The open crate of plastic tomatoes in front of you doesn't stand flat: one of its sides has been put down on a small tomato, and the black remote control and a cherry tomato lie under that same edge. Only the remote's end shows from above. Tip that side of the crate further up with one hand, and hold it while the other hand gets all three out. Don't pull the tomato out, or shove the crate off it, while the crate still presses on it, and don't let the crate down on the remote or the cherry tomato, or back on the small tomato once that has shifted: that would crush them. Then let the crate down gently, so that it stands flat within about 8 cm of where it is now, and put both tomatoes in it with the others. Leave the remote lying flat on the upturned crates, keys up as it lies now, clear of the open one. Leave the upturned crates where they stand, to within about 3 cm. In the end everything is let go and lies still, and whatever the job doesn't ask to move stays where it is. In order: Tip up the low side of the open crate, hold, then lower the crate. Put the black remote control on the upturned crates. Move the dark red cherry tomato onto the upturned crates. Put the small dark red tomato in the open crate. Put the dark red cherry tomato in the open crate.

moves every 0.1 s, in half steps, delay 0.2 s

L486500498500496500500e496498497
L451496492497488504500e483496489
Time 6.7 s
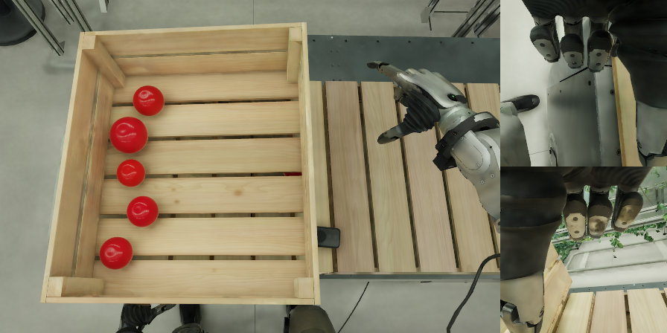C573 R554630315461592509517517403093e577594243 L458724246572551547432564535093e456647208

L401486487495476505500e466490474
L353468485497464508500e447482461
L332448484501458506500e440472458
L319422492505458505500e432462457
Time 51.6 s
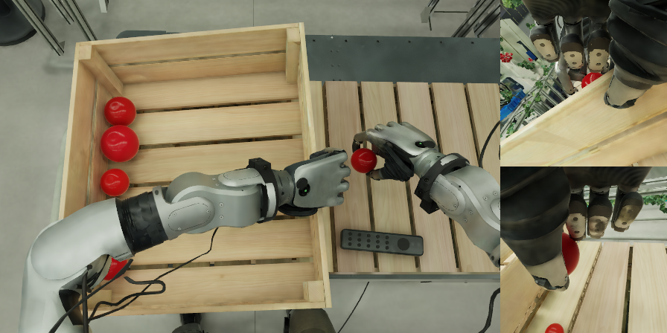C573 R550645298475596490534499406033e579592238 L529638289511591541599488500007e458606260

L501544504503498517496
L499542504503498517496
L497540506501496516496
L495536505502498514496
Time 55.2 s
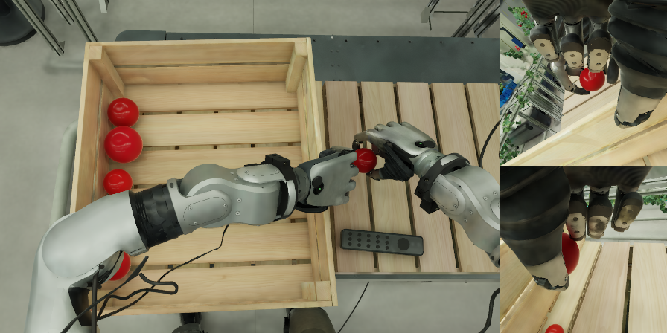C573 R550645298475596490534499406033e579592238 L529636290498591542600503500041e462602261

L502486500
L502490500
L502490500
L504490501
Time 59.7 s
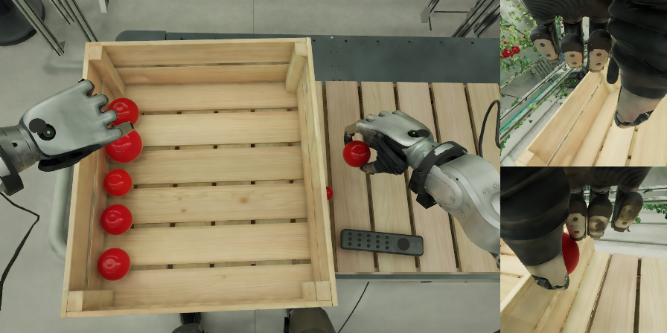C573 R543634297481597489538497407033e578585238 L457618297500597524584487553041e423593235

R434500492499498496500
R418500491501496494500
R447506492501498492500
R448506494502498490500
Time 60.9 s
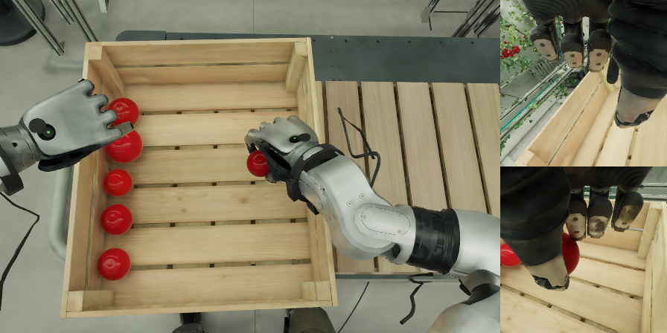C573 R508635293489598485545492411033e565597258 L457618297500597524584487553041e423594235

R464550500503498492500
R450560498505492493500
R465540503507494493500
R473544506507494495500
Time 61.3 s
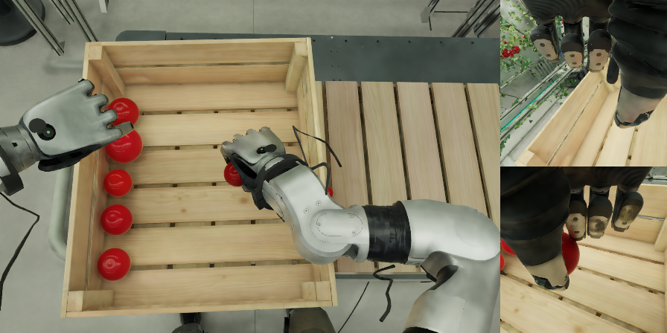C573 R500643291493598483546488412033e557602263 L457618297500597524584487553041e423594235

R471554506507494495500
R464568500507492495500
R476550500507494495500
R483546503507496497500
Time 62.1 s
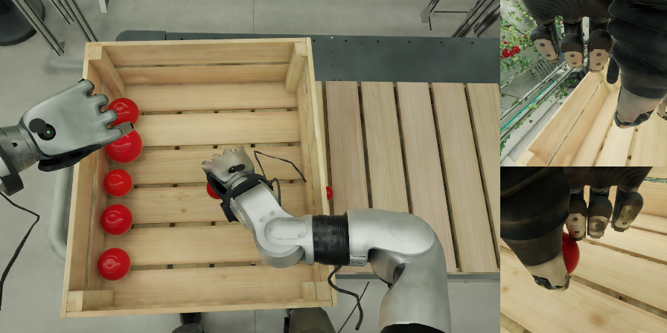C573 R493663291499599484547486413033e547613263 L457618297500597524584487553041e423594235

R486522500506494501500
R484522498504494501500
R486516500504494501500
R486514498504494501500
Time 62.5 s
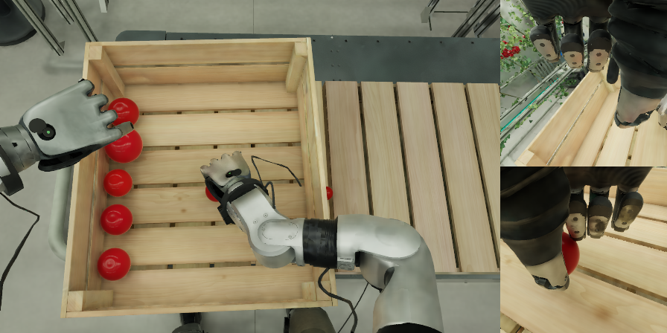C573 R492668292499599484547486413033e545616261 L457618297500597524584487553041e423594235

R486514498504494501500
R486514496504494501500
R486508496504494501500
R486504496504494501500
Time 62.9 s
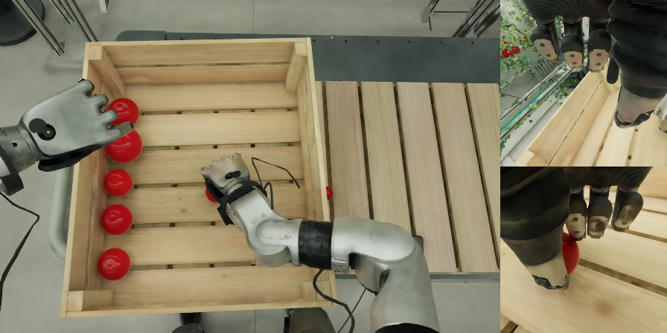C573 R492672292499599484547486413033e544617261 L457618297500597524584487553041e423594235

R486502498504494501500
R486502496504492501522
R489502494502494500522
R489500492502494500513
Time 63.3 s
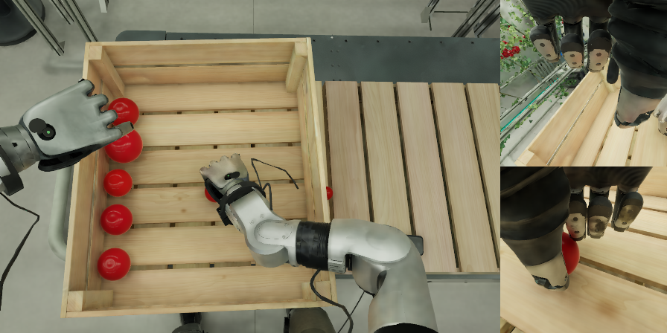C573 R492673292499599486547488412035e543618260 L457618297500597524584487553041e423594235

R489500492502494500506
R489500492502494500505
R489500492502494500505
R489500492502494500505
R489500492502494500505
R489500492502494500505
R489500492502494500505
R489500492502494500505
R489500492502494500505
R489500492502494500500
R489500492502494500500
R489500492502494500500
R489500492502494500500
R489500492502494500500
R489500494502494500500
R489500492502494500500
R493466495501500504508
R499432496501506508508
R510394500502512514506
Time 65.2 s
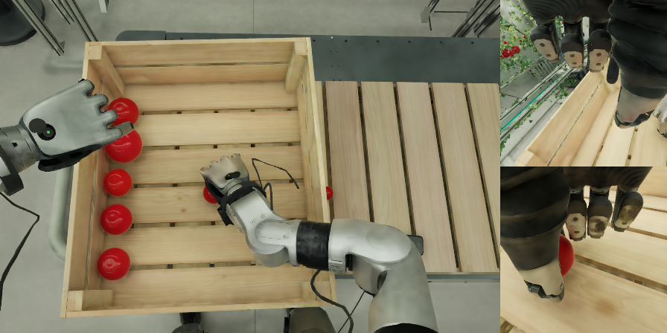C573 R492672292499599485547488413048e544617260 L457618297500597524584487553041e423594235

R516374504503514519500
R525366508503516521500
R527366506503516521500
R542376503503516523500
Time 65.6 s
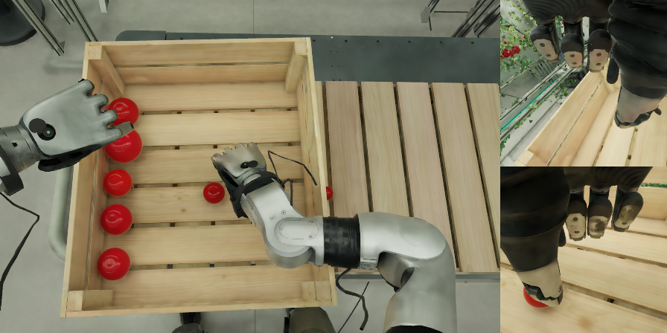C573 R498657293492599486539490408054e551612261 L457618297500597524584487553041e423594235

R560386503503518523500
R567418498505516521500
R562444493505512519500
R560460493505508519500
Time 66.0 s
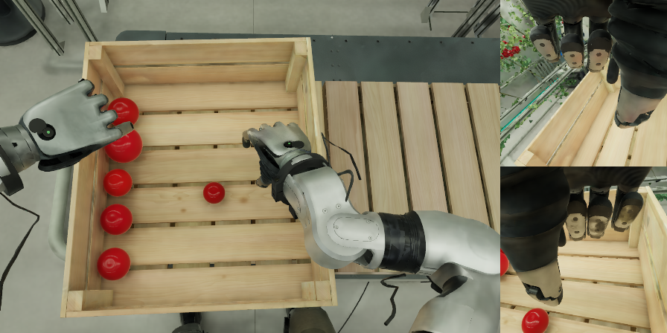C573 R510638295480597488526493404054e563604258 L457618297500597524584487553041e423594235

R534464501508504513500
R536470502508504513500
R547480497508504513500
R570486495506508513500
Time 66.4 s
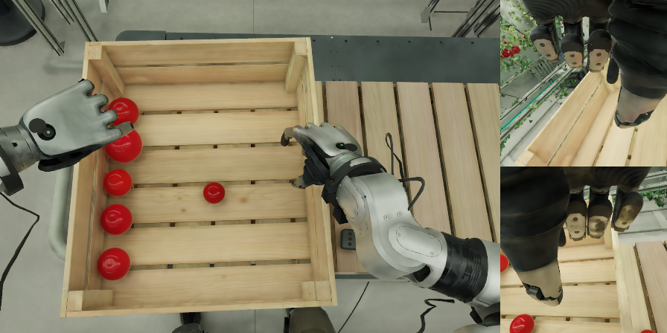C573 R521634294471595489518494402054e573601247 L457618297500597524584487553041e423594235

R540478502510504512500
R542480505510506512496
R552490502508508511500
R573498497506512513500
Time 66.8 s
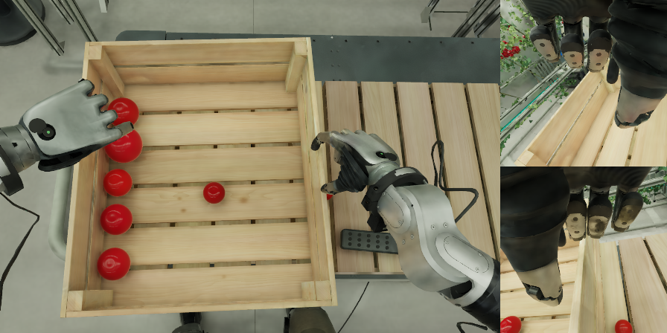C573 R532634292465593491512495401054e579599236 L457618297500597524584487553041e423594235

R546488505511506510500
R528512502509502507500
R517540497507500505500
R525568486504502503500
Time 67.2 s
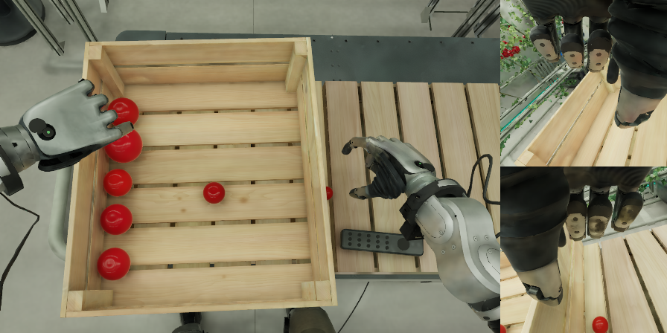C573 R543635291459591494506496400053e581599227 L457618297500597524584487553041e423594235

R511578483
R496578485
R488574484
R488562486
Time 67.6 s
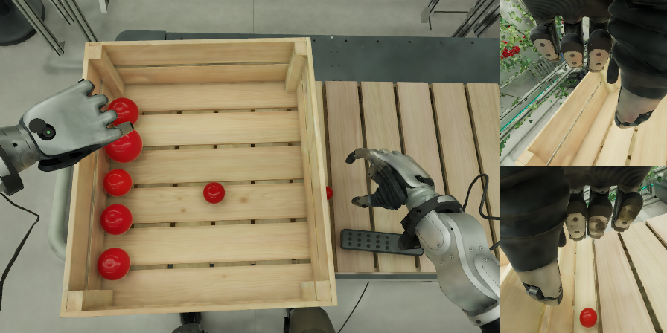C573 R546645289456590497504498400053e580604223 L457618297500597524584487553041e423594235

R491538491
R491530493
R491528493
R489530492
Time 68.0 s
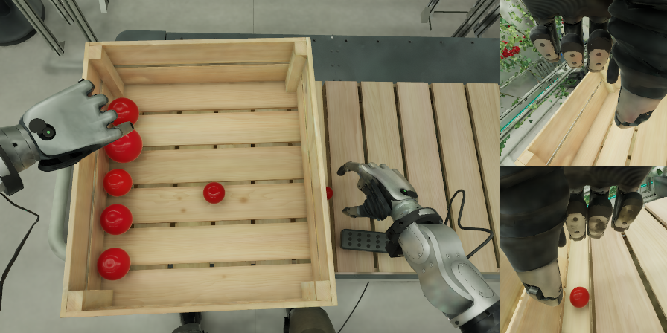C573 R545654287457590497504498400053e579608223 L457618297500597524584487553041e423594235

R489526492
R489522494
R489518494
R489518494
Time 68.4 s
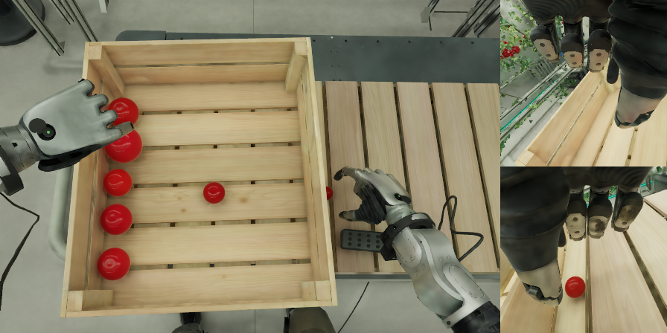C573 R545659287457590497503498400053e578610223 L457618297500597524584487553041e423594235

R489518494
R489514494
R491508495
R490504496
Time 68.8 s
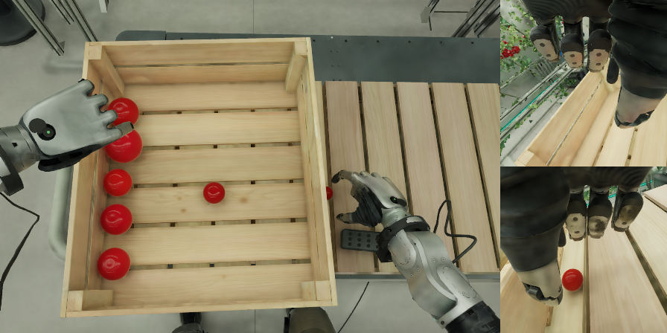C573 R544662286457590497503498400053e577612223 L457618297500597524584487553041e423594235

R490502496
R490502496
R490502496
R492500499
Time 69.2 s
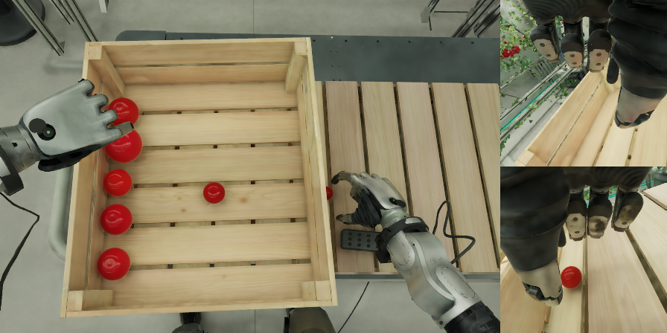C573 R544662286458591497504498400053e577612223 L457618297500597524584487553041e423594235

R492500499
R494498499
hold
hold
